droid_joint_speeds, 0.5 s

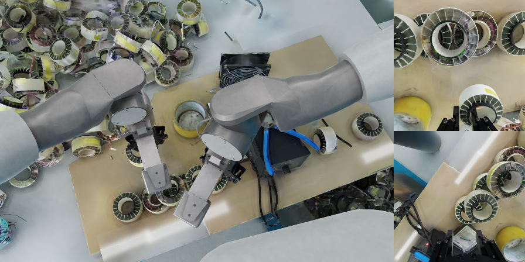R joints 101 30 -110 -121 20 46 65, 269 -59 124, -1 0 -100, 78 63 -1, 36. L joints -102 21 122 -91 1 -24 -59, 393 67 71, -1 0 -100, 0 100 0, 17. Camera 107 50 832, 35 -12 -93, -33 -95 0

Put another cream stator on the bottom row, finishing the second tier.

[0.42, 0.78, -0.41, 0.01, -0.14, -0.58, 0.17, 0.48, -0.26, 0.29, 0.00, -0.50, -0.74, 1.47, -0.12, 1.00]
